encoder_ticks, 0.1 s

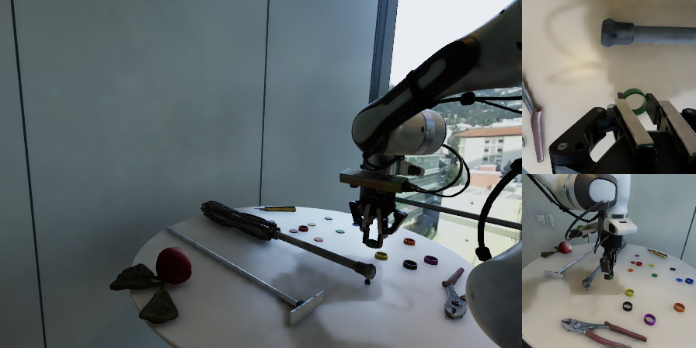R joints -26 -27 -5 -149 -2 123 56, 336 -196 75, 1 3 -100, 100 6 1, 32. Camera 18 470 347, 74 -66 -16, -66 -75 4
1757,1740,1988,348,2023,3447,2688,32

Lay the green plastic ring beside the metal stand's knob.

1752,1633,2013,273,2011,3418,2725,0
